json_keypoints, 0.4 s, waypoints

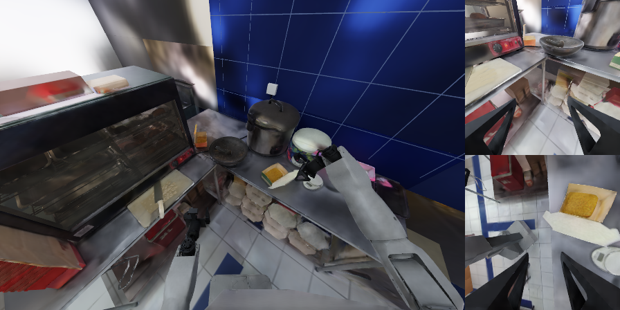R 571 -304 282, 6 40 -92, 75 -62 -22, 53. L 454 256 123, 95 0 -32, 0 -100 0, 89. Base. Camera 157 61 892, 69 0 -72, 0 -100 0
{"right": {"points": [563.5, -351.9, 392.3, 543.0, -281.4, 290.5, 598.0, -327.3, 274.1]}, "left": {"points": [340.1, 255.9, 161.4, 453.6, 201.0, 122.7, 453.7, 310.3, 122.3]}, "base": [0.0, 0.0, 0.000]}

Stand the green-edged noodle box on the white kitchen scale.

{"right": {"points": [563.5, -352.1, 392.1, 543.1, -281.6, 290.4, 597.9, -327.4, 274.0]}, "left": {"points": [340.2, 255.7, 161.6, 453.7, 201.0, 122.7, 453.6, 310.3, 122.3]}, "base": [18.7, -4.4, 0.006]}
